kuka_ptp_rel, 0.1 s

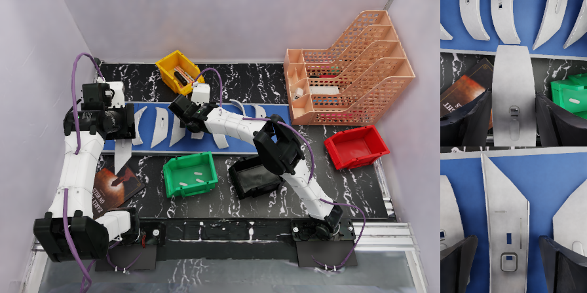R joints 53 136 112 -34 37 47, 403 97 59, 74 -3 -67, -6 -100 -2, 67. L joints 2 64 65 -55 0 0, 262 312 205, 58 2 -81, 4 -100 1, 45. Camera -203 36 946, 49 -2 -87, -2 -100 1

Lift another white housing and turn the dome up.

R: PTP_REL {A1 0.25, A2 0.07, A3 -0.32, A4 0.34, A5 0.78, A6 0.31}
R: GRIP(68.1)
L: GRIP(0.2)
